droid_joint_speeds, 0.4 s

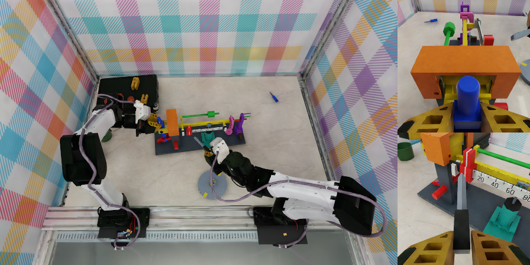R joints 61 61 24 14 17 7, 212 -32 158, 69 61 -38, 66 -75 1, 13. L joints 4 98 67 -47 71 78, 337 169 173, 13 -94 -33, -99 -13 0, 20. Camera -163 1 960, 50 1 -87, -1 -100 -1

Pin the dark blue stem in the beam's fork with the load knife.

[0.00, 0.00, 0.00, 0.00, 0.00, 0.00, 1.00, 0.00, 0.03, 0.02, -0.04, 0.00, 0.06, 1.00]
